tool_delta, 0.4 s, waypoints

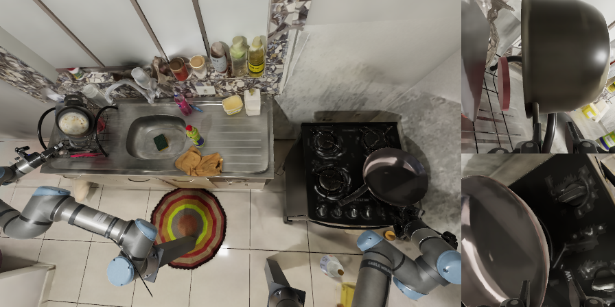R 600 961 15, 16 85 50, -37 52 -77, 40. L -1082 1031 395, 73 18 66, 54 -75 -39, 25. Camera 1118, -10 95 29, 99 10 0

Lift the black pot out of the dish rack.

R500500500500500500499 L486474488500505499501
